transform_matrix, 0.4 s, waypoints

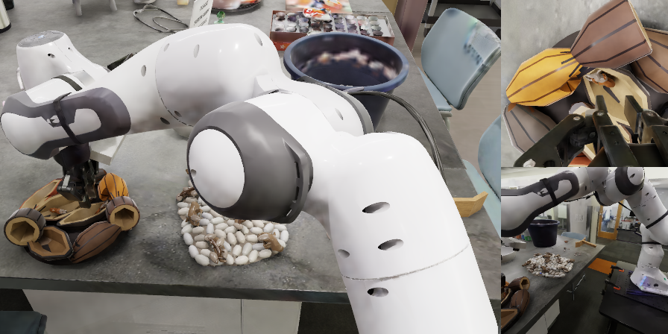R 527 522 76, 0 1 -100, -99 13 0, 26. Camera -124 199 717, 76 -1 -65, 0 -100 1
matrix: -0.127 -0.992 0.001 0.527 -0.992 0.127 0.007 0.522 -0.008 0.000 -1.000 0.076; gripper: 0.026

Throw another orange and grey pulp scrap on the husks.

matrix: -0.124 -0.992 0.001 0.526 -0.992 0.124 0.006 0.514 -0.007 0.000 -1.000 0.110; gripper: 0.027
